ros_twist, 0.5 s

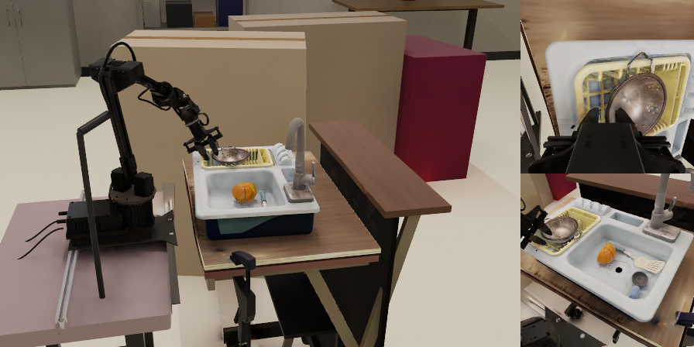R 203 151 104, 44 -9 -89, 89 -10 45, 17. Camera 29 -1182 641, 21 89 -41, 97 -22 0

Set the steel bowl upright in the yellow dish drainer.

twist: {linear: {x: -0.027, y: 0.003, z: 0.093}, angular: {x: -0.01, y: 0.01, z: 0.00}}
gripper: {position: 0.051}
